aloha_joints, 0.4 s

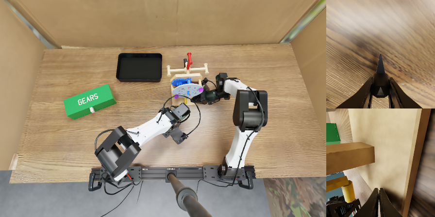R joints -3 129 80 -49 -56 -9, 379 -126 24, -3 83 -55, 2 -55 -83, 0. L joints -49 104 65 -48 -3 87, 219 11 35, 5 -1 -100, -68 73 -4, 20. Camera 33 34 893, 33 1 -94, -1 -100 -1
[-0.854, 1.820, 1.129, -0.846, -0.046, 1.524, 0.22, -0.045, 2.250, 1.400, -0.860, -0.983, -0.149, 0.00]

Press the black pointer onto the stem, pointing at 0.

[-0.961, 1.636, 1.051, -0.757, -0.245, 1.238, 0.10, -0.047, 2.284, 1.389, -0.856, -0.889, -0.149, 0.00]
